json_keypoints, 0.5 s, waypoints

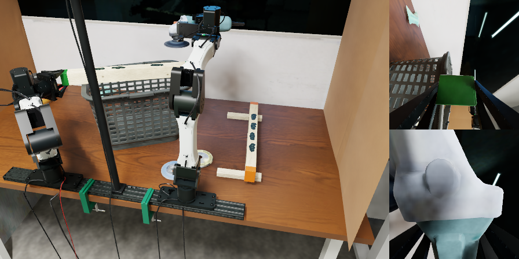R 475 -191 485, 88 48 -2, 3 -1 100, 62. L 274 300 305, 95 -30 -1, 1 2 100, 53. Camera -777 -413 853, 81 14 -56, 18 -98 1
{"right": {"points": [369.1, -248.6, 487.7, 473.3, -191.0, 444.3, 475.7, -191.7, 525.9]}, "left": {"points": [160.0, 336.4, 306.2, 274.9, 300.9, 341.9, 273.9, 299.4, 268.8]}}

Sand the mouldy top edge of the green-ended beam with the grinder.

{"right": {"points": [368.6, -251.7, 436.2, 474.4, -194.3, 417.6, 473.9, -194.8, 458.8]}, "left": {"points": [160.5, 335.8, 306.2, 275.1, 299.9, 321.9, 274.6, 299.2, 288.6]}}
